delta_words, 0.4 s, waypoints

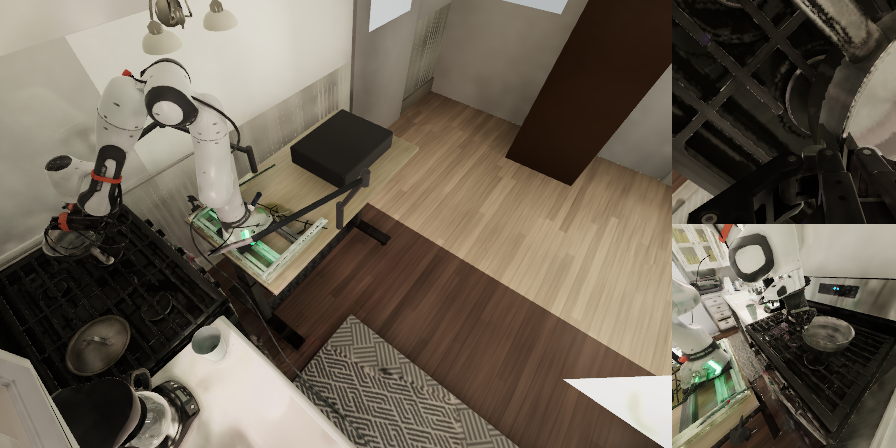R -876 959 700, -21 98 -3, -97 -21 -12, 6. Camera 1116, 0 79 61, 100 0 0

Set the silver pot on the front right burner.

R right 28 down 29 away 25 ccw 1 tipleft 1 close 6
